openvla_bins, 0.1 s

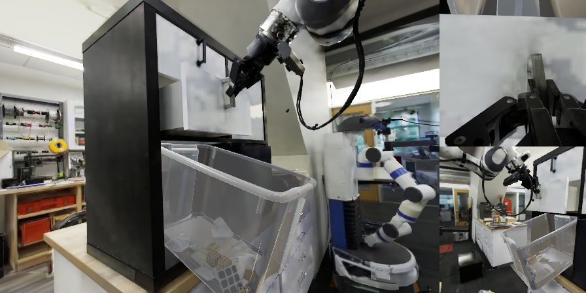R 37 -159 575, -58 69 44, -59 1 -81, 15. Camera 337, -5 -100 4

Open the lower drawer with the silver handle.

130 128 126 128 128 128 1
